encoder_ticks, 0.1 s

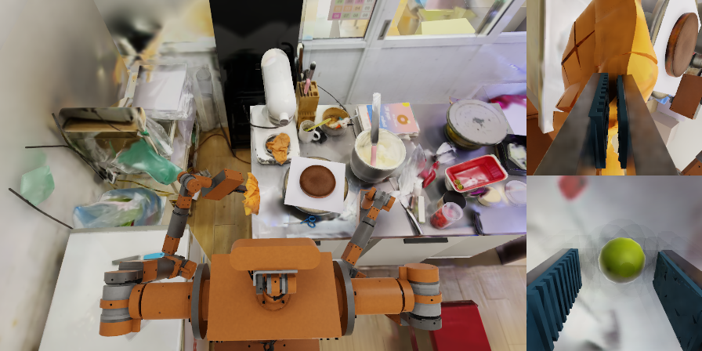R joints 114 -98 -59 -91 -25 105 68, 390 -428 29, -1 -10 -99, -98 21 -1, 43. L joints -106 -96 112 -112 -35 96 -52, 473 92 203, 18 -68 -71, 18 -68 71, 5. Camera -93 27 1368, 48 -2 -88, -2 -100 1
3349,932,1382,1018,1762,3238,2821,43,846,959,3327,774,1653,3139,1452,5

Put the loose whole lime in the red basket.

3342,933,1386,1038,1765,3215,2830,40,861,985,3276,670,1648,3190,1397,0
